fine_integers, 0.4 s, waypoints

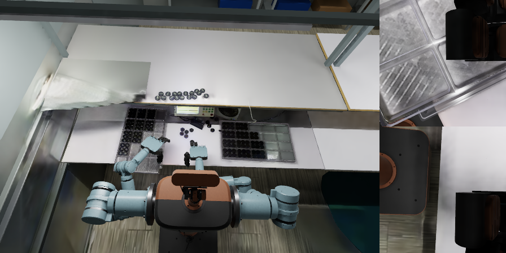R 352 -7 40, -35 8 -93, -85 39 35, 144, tips -80 -43 124, -125 -204 92, -100 -217 87, -14 -81 61, 5 -92 53. L 361 212 86, -36 9 -93, 93 -4 -37, 147, tips -81 47 121, -118 211 86, -92 222 83, -12 83 61, 8 92 53. Camera -141 30 1339, 50 -1 -87, 2 -100 2
35178,-661,3996,15681,-23961,-3819,14386,-8041,-4337,12376,-12533,-20369,9178,-10011,-21656,8707,-1409,-8131,6131,543,-9192,5265,36059,21209,8631,-20440,-19255,2977,14668,-8134,4720,12072,-11839,21100,8613,-9210,22186,8251,-1215,8272,6149,824,9202,5344

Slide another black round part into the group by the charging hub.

36019,-663,3206,15732,-23932,-3783,14355,-7974,-4288,12378,-12518,-20347,9202,-10018,-21667,8695,-1409,-8142,6156,543,-9196,5278,36064,21260,8610,-20428,-19257,2969,14671,-8091,4700,12071,-11808,21047,8672,-9235,22231,8198,-1214,8256,6112,824,9181,5284
